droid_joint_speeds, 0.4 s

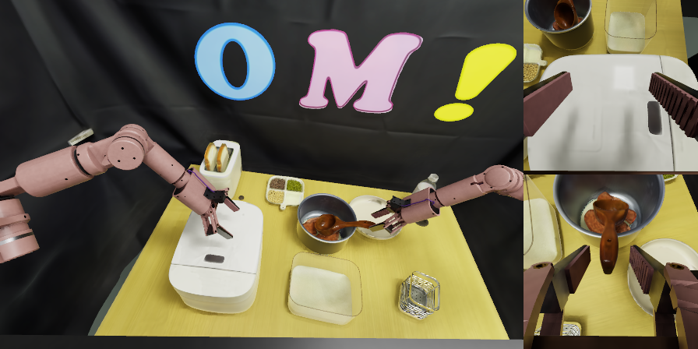R joints -63 33 49 -77 100 51 -59, 515 -361 171, 22 48 -85, 91 -42 0, 47. L joints -129 -77 141 -94 -60 69 29, 442 75 263, -7 -57 -82, -99 12 1, 81. Torso joints 237. Base. Camera 60 -1 841, 70 0 -71, 1 -100 0

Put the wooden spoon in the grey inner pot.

[-0.01, -0.15, 0.02, -0.13, 0.08, 0.03, 0.04, 0.41, 0.00, 0.00, 0.00, 0.00, 0.00, 0.00, 0.00, 0.00, 0.000, 0.000, 0.000, 0.000]
